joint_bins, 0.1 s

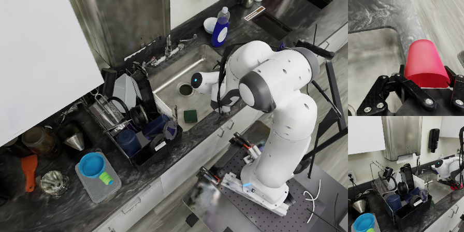R joints 5 15 -23 -144 -59 136 -38, 357 -249 232, -25 -63 -73, -94 34 3, 74. Camera 69 466 1367, 32 -32 -89, -70 -71 0

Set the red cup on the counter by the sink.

130 132 128 127 125 126 135 98
